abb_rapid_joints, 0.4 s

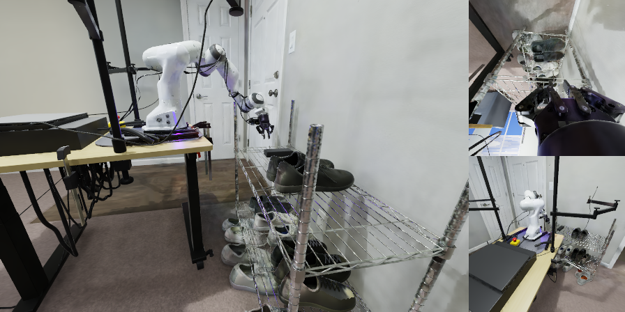R joints 42 72 -34 -80 7 127 119, 629 67 -84, -12 -55 -83, 99 -16 -3, 31. Camera -47 -1039 217, 34 88 -33, 93 -36 -1
MoveAbsJ [42.2,71.9,-33.6,-79.6,6.8,126.6,118.5], vmax, fine, tool0;
g_MoveTo 31.3;

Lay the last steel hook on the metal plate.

MoveAbsJ [40.9,80.8,-34.6,-68.7,7.3,121.1,125.0], vmax, fine, tool0;
g_MoveTo 32.0;
